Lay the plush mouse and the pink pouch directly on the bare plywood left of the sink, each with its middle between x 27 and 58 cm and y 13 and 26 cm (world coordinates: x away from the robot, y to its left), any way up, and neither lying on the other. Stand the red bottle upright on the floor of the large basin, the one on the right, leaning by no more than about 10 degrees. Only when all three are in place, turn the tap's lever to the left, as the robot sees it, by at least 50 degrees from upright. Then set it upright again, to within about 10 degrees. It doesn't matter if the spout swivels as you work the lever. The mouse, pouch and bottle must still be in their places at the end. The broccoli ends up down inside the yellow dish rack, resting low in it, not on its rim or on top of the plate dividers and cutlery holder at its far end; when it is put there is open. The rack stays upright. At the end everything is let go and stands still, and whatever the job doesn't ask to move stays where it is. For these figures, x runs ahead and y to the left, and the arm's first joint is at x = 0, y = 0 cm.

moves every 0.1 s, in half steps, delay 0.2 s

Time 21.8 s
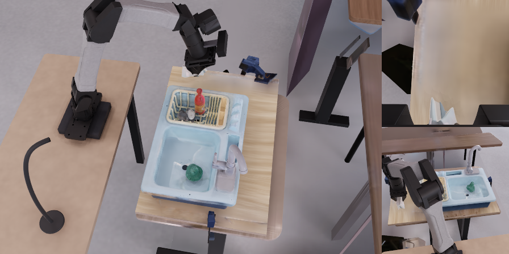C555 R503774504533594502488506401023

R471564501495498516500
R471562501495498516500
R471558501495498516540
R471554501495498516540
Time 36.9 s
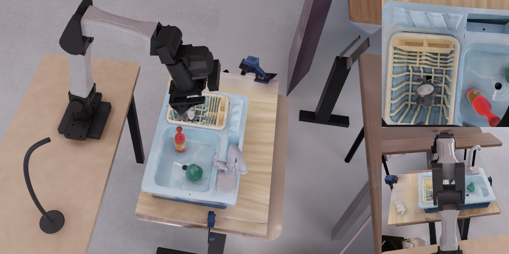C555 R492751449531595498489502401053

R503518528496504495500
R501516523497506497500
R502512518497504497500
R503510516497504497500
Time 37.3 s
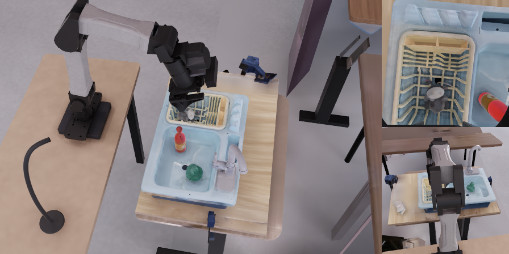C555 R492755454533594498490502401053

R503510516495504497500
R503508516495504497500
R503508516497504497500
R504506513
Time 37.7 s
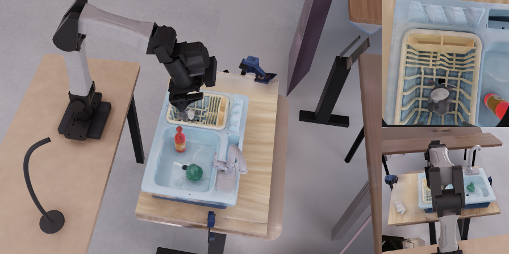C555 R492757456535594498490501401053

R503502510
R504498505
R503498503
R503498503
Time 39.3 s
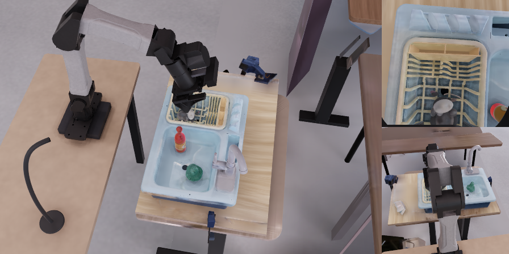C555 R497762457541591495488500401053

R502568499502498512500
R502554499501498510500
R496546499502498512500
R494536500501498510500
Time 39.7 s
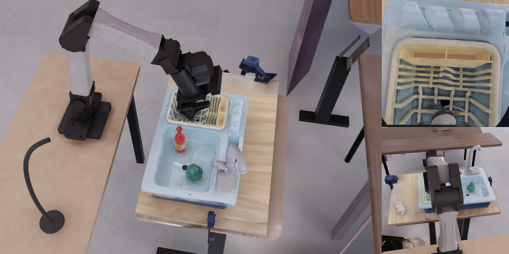C555 R499770457540591495488500401053

R496530499501498508500
R496530499501498510495
R494528500501498510495
R496528499501498510490
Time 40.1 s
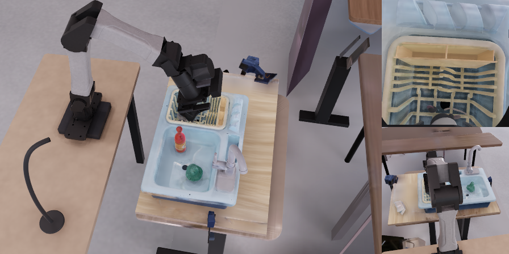C555 R499772457540592495488500401051

R496526499501498508490
R496520499500498506490
R498510501501498504490
R498506501501498502490
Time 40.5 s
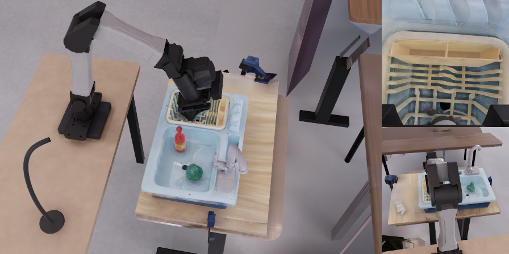C555 R499774457537593496488500401035

R500504500501498502490
R500502500500498500495
R500502500500500500490
R500502500500500500495
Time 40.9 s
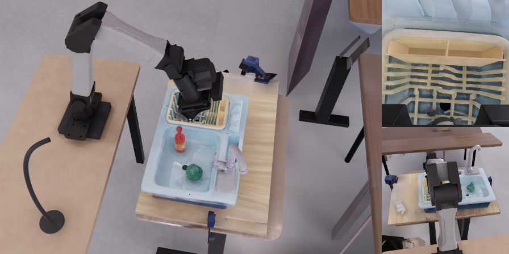C555 R498775457536593496488500401024

R500502500500500500495
R500474500500500500495
R500448500500500500505
R504424499
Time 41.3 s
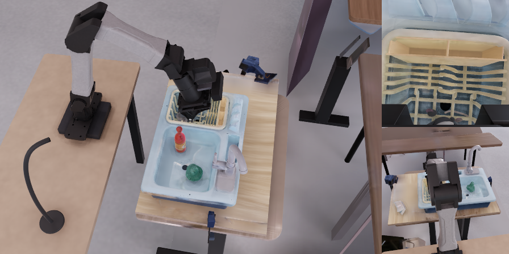C555 R498775457536593496489500401024

R520408498499500490500
R524422497500500485500
R522444497500502485500
R514458498498502488500
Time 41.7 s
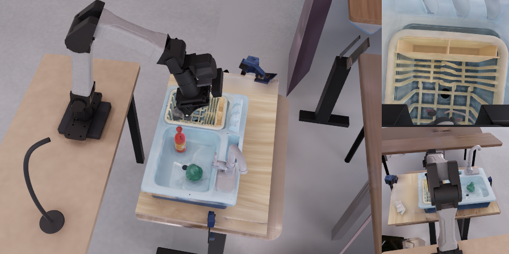C555 R496769458531595497489500401024

R512460498499502490500
R514460498500502487500
R516460499500502487500
R515464500498502488500
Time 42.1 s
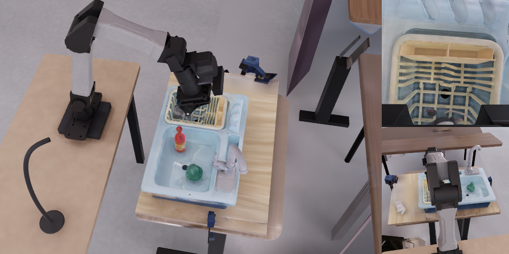C555 R497768457531595497489500401024

R508470499499502490500
R504482499
R500494500
hold
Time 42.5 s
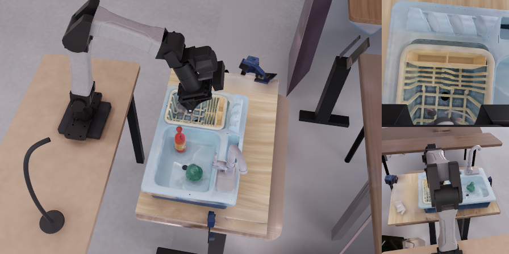C555 R499763457536593496489500401024

hold
hold
hold
hold
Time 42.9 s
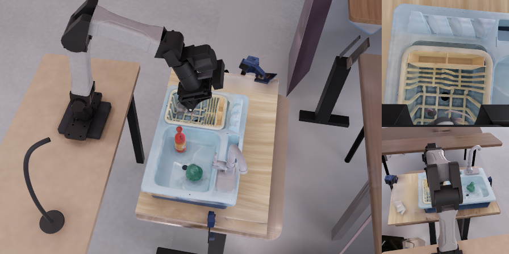C555 R499763457537593496489500401024

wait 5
R501478502
R502452506
R529430533
R555424560498498494500
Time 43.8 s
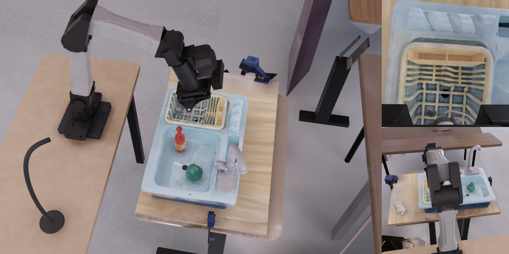C555 R497761457534594496488500401024

R565458578
R560504577
R550532570501506508500
R547538567499506509500
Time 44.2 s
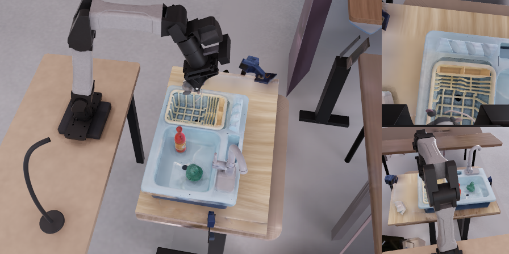C555 R505747467540592497491500400024

R552534570499506504500
R552532570499506504500
R549542568499506504500
R547552567497504505500
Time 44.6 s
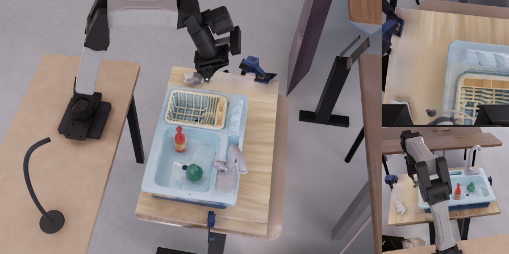C555 R513750479538592497491501400024

R545558563497504505500
R540572554497504505500
R533586544
R528594535
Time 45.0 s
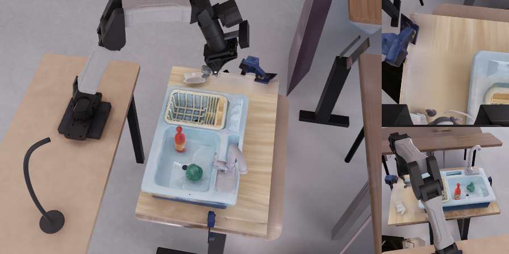C555 R519755490537593497490501400024

R514602523496502508500
R497610511495502512500
R489610504496500514500
R486598502495500512500
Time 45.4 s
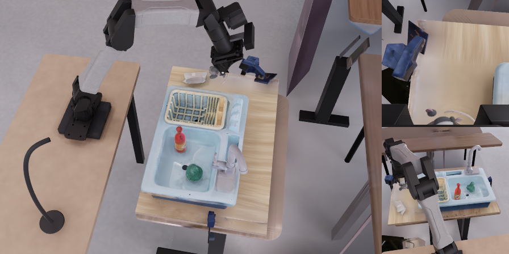C555 R526764496541591497489502401024

R486584502495500512500
R485574500495500512500
R486570502495500512500
R485568500495500512500
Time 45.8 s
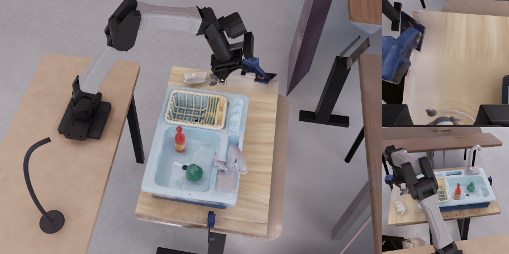C555 R526772496540591497488502401024

R485568500495498512500
R484568501495498512500
R484566501495498512500
R484562501495498512500
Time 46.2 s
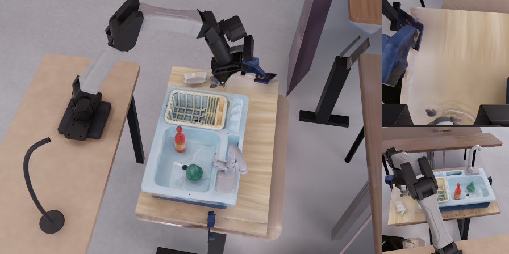C555 R526775496540591497488502401024

R484560501495498512500
R484556501495498512540
R484552501495498512540
R484550501495498510538
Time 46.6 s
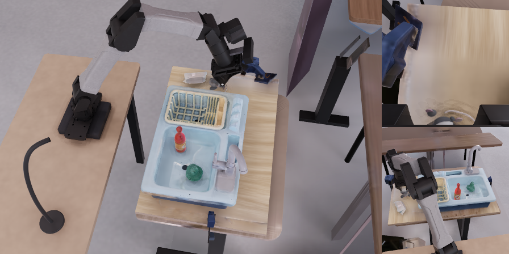C555 R526778496540592497488502401029

R484550501495498510516
R484550501495498512500
R483540499497498509500
R489524499498500507500
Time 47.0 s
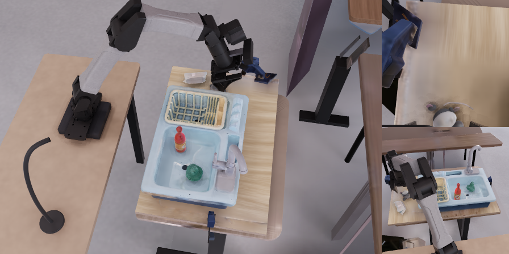C555 R526780496539592496488501401073

R497506499
R504498501
R504496501
R504496501
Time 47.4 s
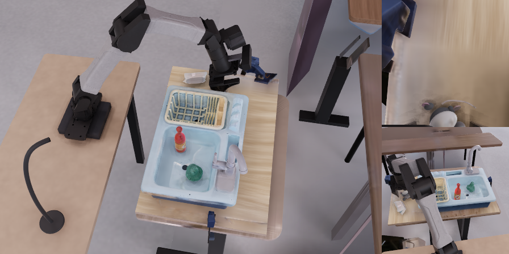C555 R523785496535594495489499401073

R504496501
R504496501
R504494501
R504494501
R504494501
R503496501
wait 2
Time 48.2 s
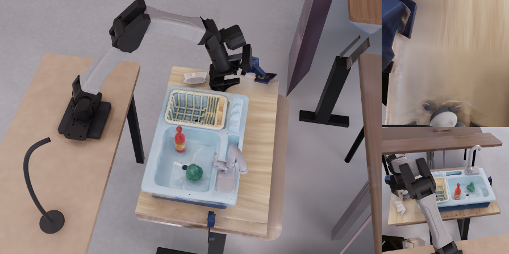C555 R524784496535593495489499401073

hold
R501470502501500497500
R501442502
R505398503501500491500
R511364503504500486500
R512338498505500482500
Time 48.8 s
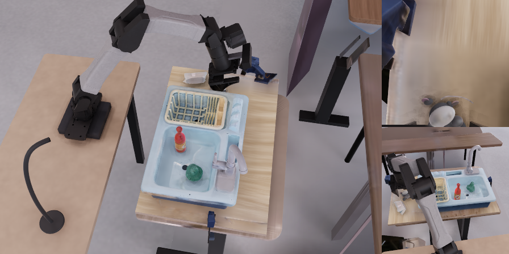C555 R522781496532594494489498401073

R513320496507500477500
R513358496507500477500
R502370468506504479500
R483380440505506490500
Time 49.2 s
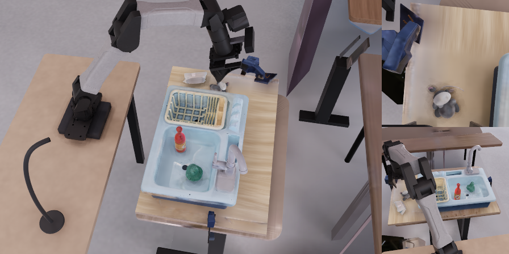C555 R523763496534594495489499401073

R478400417505510494500
R485414406505512490500
R477434409505510494500
R477448440503504495500
